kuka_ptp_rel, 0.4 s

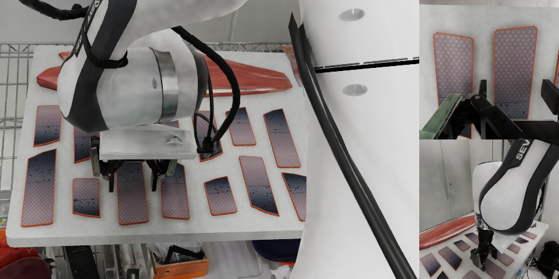R joints 12 37 1 -120 -1 157 11, 556 135 50, -1 2 -100, -4 100 2, 66. Camera -126 180 744, 74 -18 -64, -13 -98 13

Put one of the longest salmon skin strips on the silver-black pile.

PTP_REL {A1 -0.35, A2 -0.10, A3 0.25, A4 -0.06, A5 -0.44, A6 -0.03, A7 0.26}
GRIP(65.2)
